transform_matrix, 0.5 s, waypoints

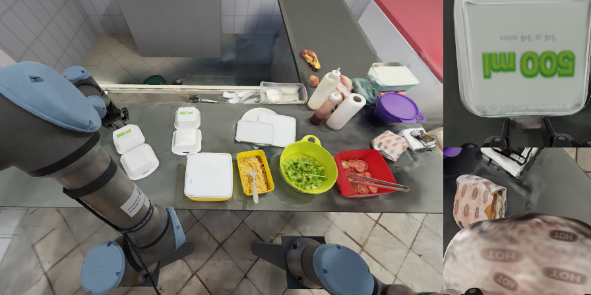R 343 -809 237, 0 0 -100, -72 -69 0, 73. L 556 503 38, 0 0 -100, -56 83 0, 35. Camera 67 1 762, 46 1 -89, 1 -100 0
right matrix: 0.693 -0.721 0.001 0.343 -0.721 -0.693 0.004 -0.809 -0.002 -0.004 -1.000 0.237; gripper: 0.073
left matrix: -0.827 -0.563 0.001 0.556 -0.563 0.827 -0.002 0.503 0.000 -0.002 -1.000 0.038; gripper: 0.035

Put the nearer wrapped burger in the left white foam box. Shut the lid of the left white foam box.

right matrix: 0.693 -0.721 0.003 0.346 -0.721 -0.693 0.002 -0.786 0.000 -0.004 -1.000 0.255
left matrix: -0.822 -0.563 0.085 0.556 -0.560 0.827 0.057 0.503 -0.102 0.000 -0.995 0.061; gripper: 0.034
